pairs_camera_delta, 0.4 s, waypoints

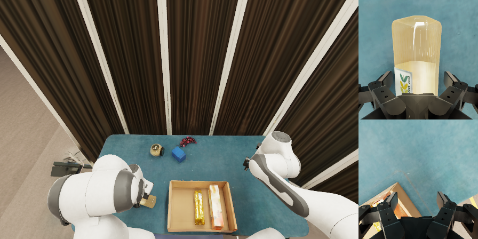R 407 290 885, 0 68 73, 85 39 -36, 66. L -235 501 1018, 1 77 63, -28 61 -74, 85. Camera 1120, 0 -68 -73

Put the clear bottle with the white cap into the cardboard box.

R: position x=+0 y=+0 z=+1 rotation rx=-0.3 ry=+0.1 rz=+0.0 grip=+1 | L: rotation rx=+0.1 ry=+0.0 rz=+0.4 grip=-44
